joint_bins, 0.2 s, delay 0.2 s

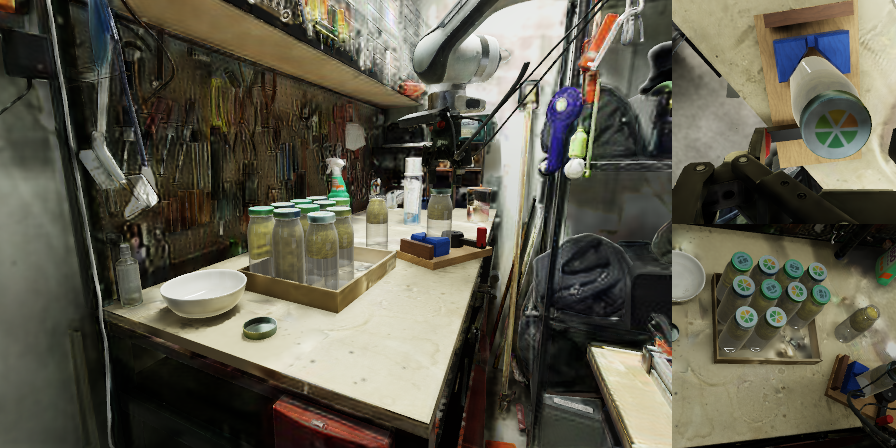R joints 4 12 -46 -106 9 115 83, 465 -380 194, -2 0 -100, 78 -63 -2, 87. Camera 311 492 262, 46 -87 -19, -88 -47 -1

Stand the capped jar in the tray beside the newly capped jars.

128 127 129 127 127 129 129 255
